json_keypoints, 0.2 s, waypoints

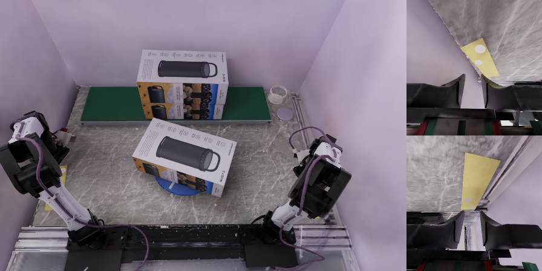R 144 -500 57, -11 -18 -98, 25 -96 15, 43. L 246 527 64, -10 17 -98, -37 -92 -12, 43. Camera -184 -18 956, 55 -6 -83, -4 -100 5
{"right": {"points": [157.3, -477.7, 174.7, 135.9, -469.5, 52.8, 151.8, -529.7, 62.2]}, "left": {"points": [257.9, 506.6, 181.9, 234.6, 497.6, 60.4, 258.2, 555.5, 67.9]}}

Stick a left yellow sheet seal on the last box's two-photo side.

{"right": {"points": [157.2, -477.7, 174.6, 135.8, -469.3, 52.7, 151.7, -529.7, 62.1]}, "left": {"points": [256.3, 504.8, 171.6, 228.2, 496.3, 51.0, 253.6, 553.9, 57.6]}}
